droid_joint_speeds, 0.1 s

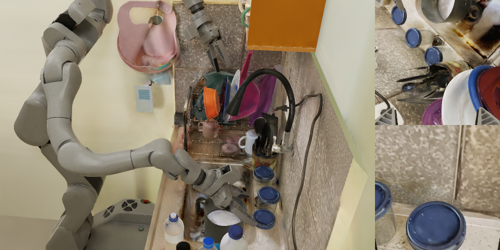R joints -39 -48 -5 -97 48 -54 2, 673 -372 264, 73 13 -67, 18 -98 0, 119. L joints -117 -7 -169 -112 -49 -45 6, 545 112 576, 46 -40 -79, -48 63 -60, 80. Camera 553 -1302 1246, -9 82 -56, 99 11 0

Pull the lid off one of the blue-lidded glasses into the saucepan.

[0.00, 0.00, 0.00, 0.00, 0.00, 0.00, 0.00, 0.00, 0.27, -0.10, 0.07, -0.07, -1.04, -0.29, -0.34, 0.26]
